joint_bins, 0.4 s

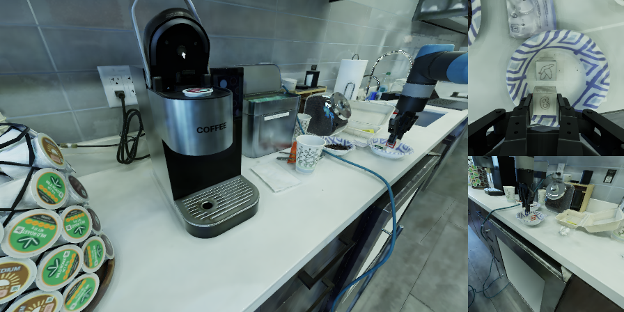R joints -217 -70 97 -117 -90 -27, 556 -257 77, 0 0 -100, -18 -98 0, 28. Camera 364 613 353, 72 -50 -48, -57 -82 0

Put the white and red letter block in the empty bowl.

128 132 131 121 128 128 0
